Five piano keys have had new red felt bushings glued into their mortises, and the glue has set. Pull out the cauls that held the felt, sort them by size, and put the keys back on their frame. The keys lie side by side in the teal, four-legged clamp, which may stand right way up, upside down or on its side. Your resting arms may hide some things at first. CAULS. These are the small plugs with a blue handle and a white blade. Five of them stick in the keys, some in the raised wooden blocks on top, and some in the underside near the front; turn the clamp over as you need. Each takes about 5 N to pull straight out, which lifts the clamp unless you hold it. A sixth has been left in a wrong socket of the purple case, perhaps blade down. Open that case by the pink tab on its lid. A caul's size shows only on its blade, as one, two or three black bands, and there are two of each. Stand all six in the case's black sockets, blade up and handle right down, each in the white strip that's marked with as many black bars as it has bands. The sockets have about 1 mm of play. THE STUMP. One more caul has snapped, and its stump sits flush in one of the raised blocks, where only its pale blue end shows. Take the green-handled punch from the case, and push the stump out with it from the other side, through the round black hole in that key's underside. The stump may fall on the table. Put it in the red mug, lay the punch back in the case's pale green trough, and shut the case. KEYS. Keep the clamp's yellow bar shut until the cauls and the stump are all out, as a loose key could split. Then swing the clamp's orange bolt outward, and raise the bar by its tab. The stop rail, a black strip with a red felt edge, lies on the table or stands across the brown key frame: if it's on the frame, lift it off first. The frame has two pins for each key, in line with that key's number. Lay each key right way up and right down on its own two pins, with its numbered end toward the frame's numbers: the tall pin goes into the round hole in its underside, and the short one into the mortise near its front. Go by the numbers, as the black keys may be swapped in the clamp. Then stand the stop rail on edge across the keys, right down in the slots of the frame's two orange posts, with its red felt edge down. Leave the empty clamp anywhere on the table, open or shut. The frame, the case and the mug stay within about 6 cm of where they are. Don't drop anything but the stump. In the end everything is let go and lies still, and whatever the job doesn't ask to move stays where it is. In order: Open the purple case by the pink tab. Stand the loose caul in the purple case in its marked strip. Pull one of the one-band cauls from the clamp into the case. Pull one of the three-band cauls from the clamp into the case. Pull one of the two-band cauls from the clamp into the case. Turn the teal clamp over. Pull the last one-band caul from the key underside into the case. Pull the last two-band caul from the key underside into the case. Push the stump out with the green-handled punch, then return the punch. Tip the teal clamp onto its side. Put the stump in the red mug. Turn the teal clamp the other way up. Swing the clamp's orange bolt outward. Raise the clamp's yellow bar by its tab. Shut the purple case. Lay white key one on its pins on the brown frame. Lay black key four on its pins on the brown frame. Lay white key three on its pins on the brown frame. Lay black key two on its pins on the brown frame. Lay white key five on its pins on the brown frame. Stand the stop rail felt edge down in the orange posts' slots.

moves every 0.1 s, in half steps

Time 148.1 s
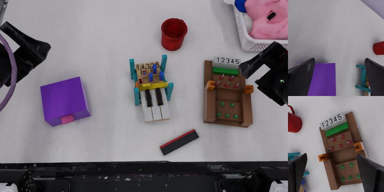C567 R574633330508558581582543462089 L428618336503544590581446523089

L510528474492502512467
L522556450484502524467
L535598415474504542477
L538620390468504555500
L527634381465500566500
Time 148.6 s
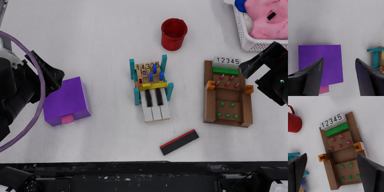C567 R574633330508558581582543462089 L439632324503555584590463521056

L513636378463494570500
L494614400470486564500
L479590420479482554500
L463552457490478539500
L460522479499478523500
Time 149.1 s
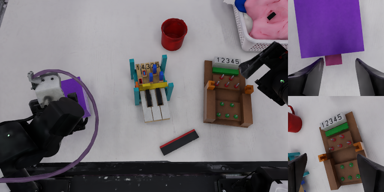C567 R574633330508558581582543462089 L444652307488568572598497520056

L468498496505482510500
L475494499506488508500
L482496498504492508500
L484496499504494508500
L488498498502496507500
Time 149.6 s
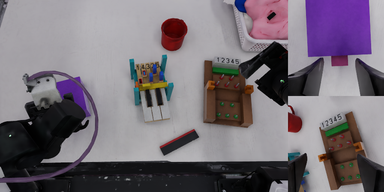C567 R574633330508558581582543462089 L441652306480566572596500527056

L492498498
L496500499
hold
hold
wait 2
L508512494503498499500
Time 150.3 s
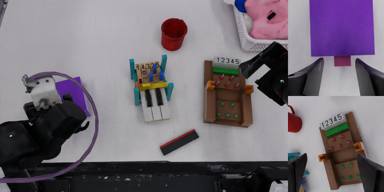C567 R574633330508558581582543462089 L440652306478565572596502528056

L514520490505494497500
L515526486506492495500
L505520491505492497500
L497510497506492495500
L496502501503494497500
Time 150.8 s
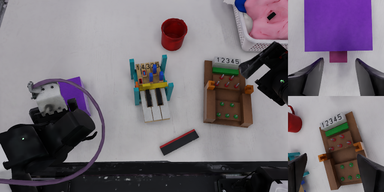C567 R574633330508558581582543462089 L442655304478564573596500529056

L496504501
L496502499
L496502499
L497510503
L496516505
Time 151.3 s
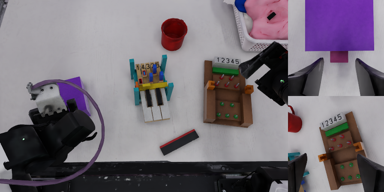C567 R574633330508558581582543462089 L442655304477564573595500530056

L498518508
L501512509
L501512511
L501514511
L499518510
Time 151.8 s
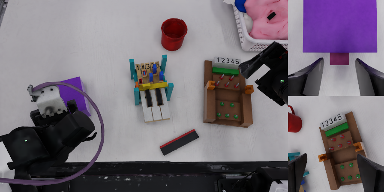C567 R574633330508558581582543462089 L442658305477564574595499531056

L501514509
L504508508
L505504506
L503502503
L501504503
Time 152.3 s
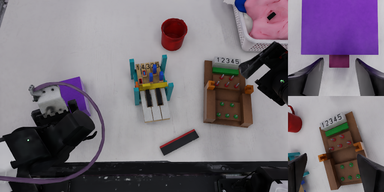C567 R574633330508558581582543462089 L442659306477563574595499531056

L502504501
L502504501
L503504499
L503502499
hold
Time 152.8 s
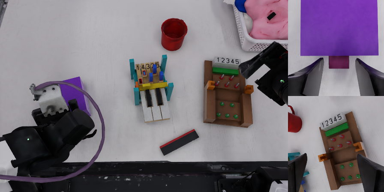C567 R574633330508558581582543462089 L442660306477564574595499530056

hold
hold
hold
L500500500500500500475
L500500500500500500475
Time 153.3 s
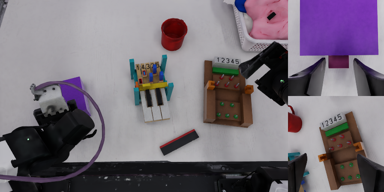C567 R574633330508558581582543462089 L442660306478564573595499530041

L500500500502500501482
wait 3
L498474508490498497500
L494448513477498493500
L490422524466500489500
L487404534462502488500
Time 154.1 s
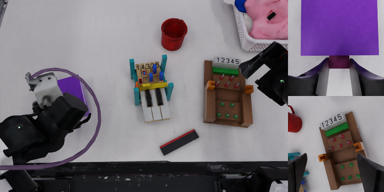C567 R574633330508558581582543462089 L441654308478573565594498533034

L487404542462506488500
L488414545457510489500
L486424552460512487500
L486428558462512488500
L484436566468512488500
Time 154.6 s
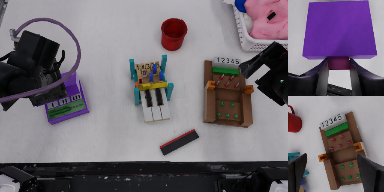C567 R574633330508558581582543462089 L436641319484588544594500535034

L484442572470512489500
L490458551482510490500
L490466558485510489500
L488472565485508489500
L490474558488508490500
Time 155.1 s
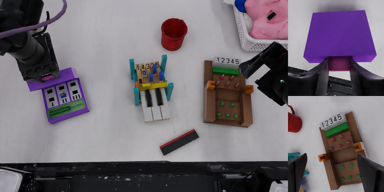C567 R574633330508558581582543462089 L433636328489595530594501533034

L486480571488506490500
L489490568487506490500
L492492560488506490500
L493500563490504491500
L497508551492504491500
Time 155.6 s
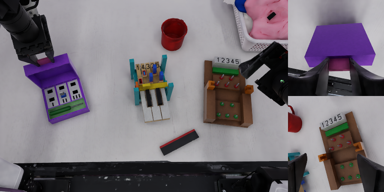C567 R574633330508558581582543462089 L429634341492598521595501532034

L496510553490502491500
L497512549494502492500
L503514539494502492500
L504516526494502494500
L504514520494502494500
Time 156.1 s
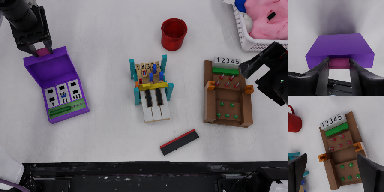C567 R574633330508558581582543462089 L426636349494598519595500532034

L505514518494502494500
L506514514494502494500
L508514515494502494500
L507514513494502494500
L510512509494502494500
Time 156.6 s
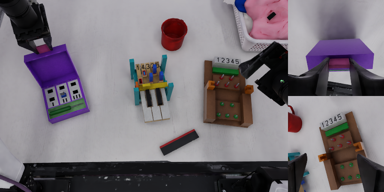C567 R574633330508558581582543462089 L425637353494598518595500532034

L510510503494502494500
L511508497494502494500
L514506496494502494500
L514506496494502494500
L512506495494502494500
L512506495494502494500
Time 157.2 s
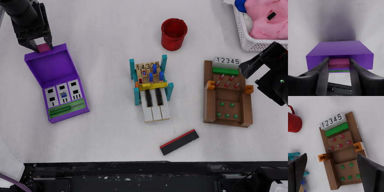C567 R574633330508558581582543462089 L424638354494598518595500532034

L512504495495502494500
L511502493495502496500
L511502491495502496500
L511502491495502496500
L509500490495502496500
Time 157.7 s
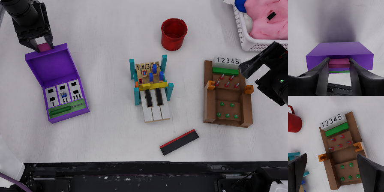C567 R574633330508558581582543462089 L425638354495598518595499532034

L510500488
L510500488
L508500488
L507500490497500497522
L507500490497500497522
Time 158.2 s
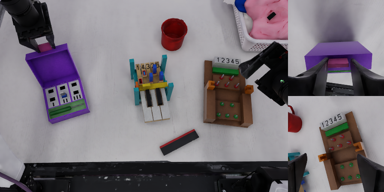C567 R574633330508558581582543462089 L426638354497598518595497531046

L503500490496500499517
L490500491
L490500491
L490500491
L490500493
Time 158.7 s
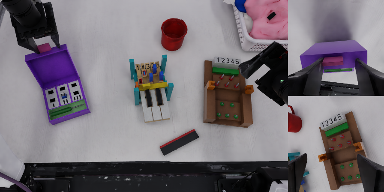C567 R574633330508558581582543462089 L427638354498599517595496530055

L489476495510498507500
L490452497522498511500
L499448483529496509528
L509444471534496504528
L527468448547494496520
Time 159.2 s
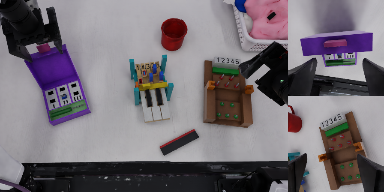C567 R574633330508558581582543462089 L428636344497599516595498531082

L542492440562492490500
L551506436574490483500
L560500456588488479500
L562502482593486477500
L561508492591486476500
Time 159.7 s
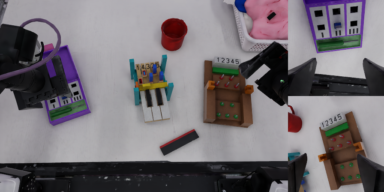C567 R574633330508558581582543462089 L436645316502595532594487531083

L550502514581486477500
L540492533571484480500
L525470562559484485500
L517458572550484488500
L510452576542486492500
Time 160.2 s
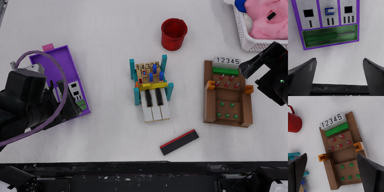C567 R574633330508558581582543462089 L442653307508586551592474529083

L507452571538490493500
L507456565535492494500
L508456561535494494500
L507458559533494494500
L507462550529496494500
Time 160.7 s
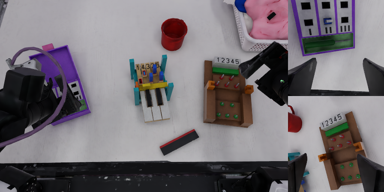C567 R574633330508558581582543462089 L442651311506582557591472531083

L508470540523498495500
L509478530516500495500
L508484521512500495500
L506490514508500496500
L504494508
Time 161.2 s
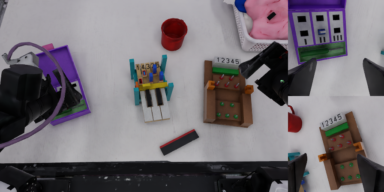C567 R574633330508558581582543462089 L443647316507576564590467529083

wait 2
L499502496
L499502496
L499502496
L499504496
L501504496
L501504496
L501504496
L499504496
R471502506502474492460 L479516521481498519460
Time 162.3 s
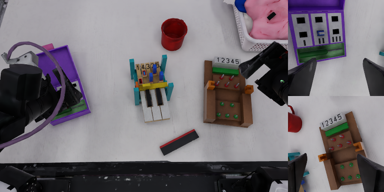C567 R574633330508558581582543462089 L443647316508575565589466529083

R443506509504448487460 L459530544463494537460
R408510513507416477460 L447532563454492546462
R387512519510396474477 L439524575457492551488
R376510520513386471482 L452502548478496537493
R374504521518380470492 L466484527492500525500
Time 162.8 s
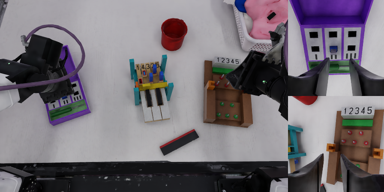C567 R561637331480560577594535498029 L438656325488589543592494538034

R371492523522378471500 L476482509500500515500
R371474531529376474500 L483482507501500511500
R370468533531374476500 L486480512502500507500
R373476525528374477500 L490480513502502507500
R376486516524374476500 L491482514
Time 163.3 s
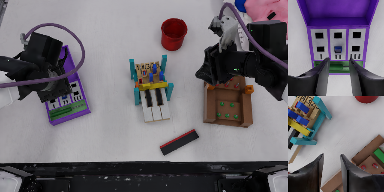C567 R536639336439563548571516569029 L435654325484589542593499537034

R379496504520376477500 L493488510
R382500497516376476500 L495498503
R386504490512376474500 L496502499
R404504485509388478500
R422506476504402480500
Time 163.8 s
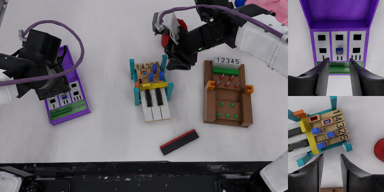C567 R513640342431572507510500599029 L434653326483589543593500537034

R461504465500432487500
R484500464495458494500
R501496463492478500500
R500490475493488502500
R495486482494492505500
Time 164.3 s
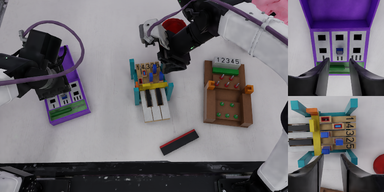C567 R510642339436576493489500599029 L434653326483589542593501537034

R492486487496492507500
R493486489496494505500
R494490494496496505500
R497496495
R499500497
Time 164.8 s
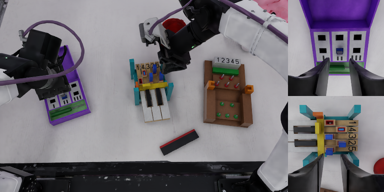C567 R509640337434574490486501599029 L434653326483589542593501537034

hold
R499504502
R501504503
hold
hold
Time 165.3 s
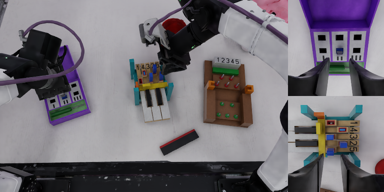C567 R509641337434574489486502599029 L434653326483589542593501537034

hold
R497510497504500501500 L501518503
R494520492505498504500 L501536504503498499500
R494520492 L499536504
R495516488 L497546497
R494500494 L495550488
R494498494 L498548487
